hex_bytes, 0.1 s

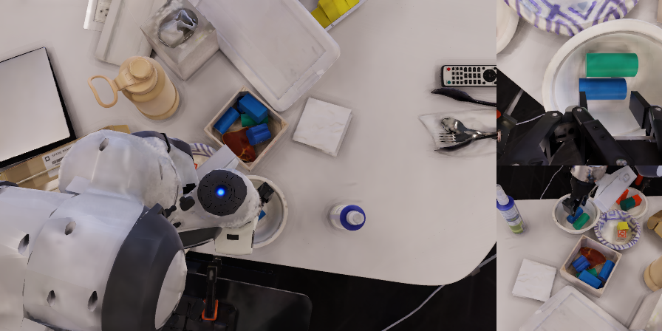R -1 1108 -14, 10 99 -11, 75 -1 66, 49. Camera 1177, 0 100 8, 100 0 0

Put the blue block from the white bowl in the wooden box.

80880F8278247F9815420
